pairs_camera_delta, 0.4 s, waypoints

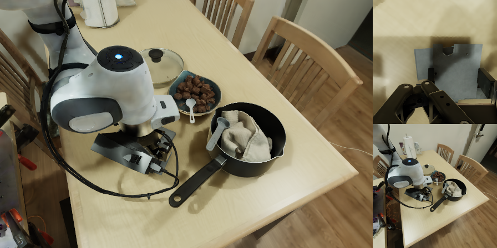R -102 90 651, 1 58 82, -91 -34 25, 59. Camera 586, 4 -61 -79

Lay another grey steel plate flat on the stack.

position x=-11 y=-36 z=-29 rotation rx=+0.0 ry=+1.8 rz=+3.2 grip=-12
